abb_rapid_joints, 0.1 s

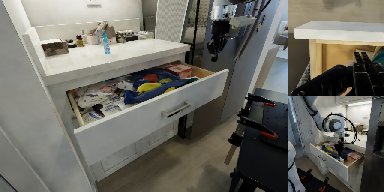R joints -12 -8 -6 -152 -5 144 1, 392 -131 -12, -2 -2 -100, 29 96 -3, 5. Camera 249 602 194, 54 -67 -51, -79 -61 -5
MoveAbsJ [-11.9,-8.4,-6.3,-152.4,-4.7,144.0,1.4], vmax, fine, tool0;
g_MoveTo 4.6;

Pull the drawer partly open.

MoveAbsJ [-12.9,6.1,-7.7,-148.6,0.3,155.2,-3.0], vmax, fine, tool0;
g_MoveTo 0.0;
